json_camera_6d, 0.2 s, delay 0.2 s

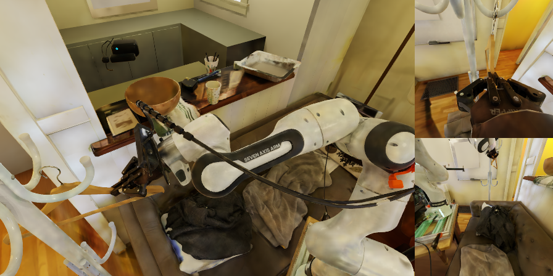R -251 143 585, -84 54 9, -34 -65 68, 12. Camera 1045, 0 -73 -69
{"arm": {"position": [-0.251, 0.143, 0.585], "rotation": [-0.428, -0.540, -0.725, -0.339, -0.647, 0.683], "gripper": 0.012}}

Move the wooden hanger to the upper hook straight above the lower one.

{"arm": {"position": [-0.242, 0.127, 0.573], "rotation": [-0.385, -0.556, -0.736, -0.322, -0.666, 0.672], "gripper": 0.000}}
